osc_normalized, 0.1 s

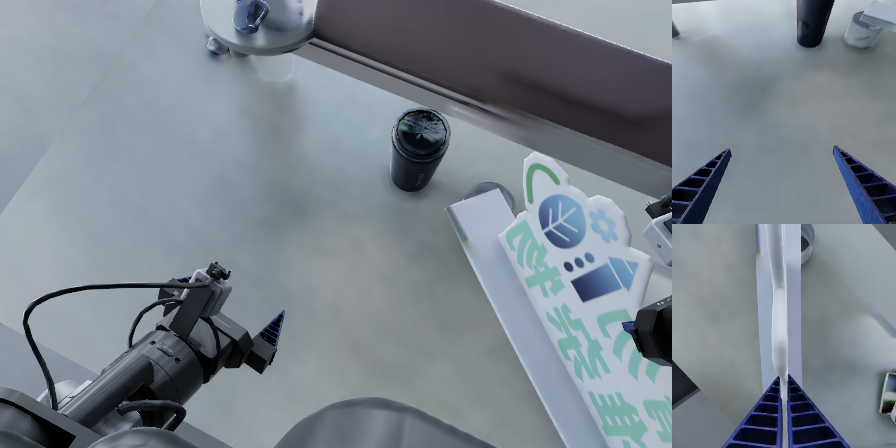R 376 -208 253, 11 27 -96, 74 -66 -10, 6. L 249 220 104, 81 -12 -58, -14 -99 0, 103. Camera 132 33 875, 32 15 -94, 43 -90 0

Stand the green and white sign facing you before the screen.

[-0.010, 0.004, 0.004, -0.002, 0.004, -0.110, 1.00, 0.000, 0.000, 0.000, 0.000, 0.000, 0.000, -1.00]
